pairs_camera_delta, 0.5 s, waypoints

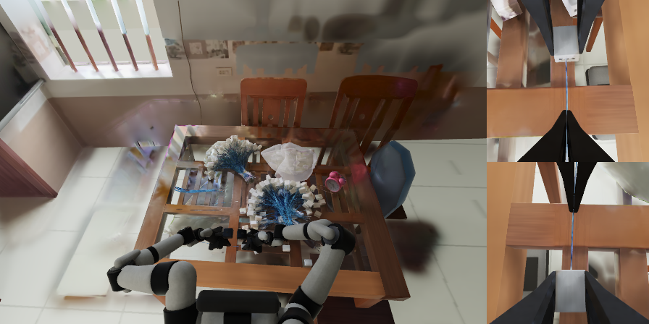R 4 404 1226, -63 50 60, 3 -75 66, 24. L -72 399 1229, 66 53 53, -9 75 -65, 0. Camera 1218, -1 -65 -76

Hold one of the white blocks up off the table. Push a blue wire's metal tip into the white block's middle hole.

R: position x=-1 y=+1 z=+3 rotation rx=+0.2 ry=-0.9 rz=-0.6 grip=-24 | L: position x=+2 y=+2 z=+3 rotation rx=+0.2 ry=+1.4 rz=-0.2 grip=-1
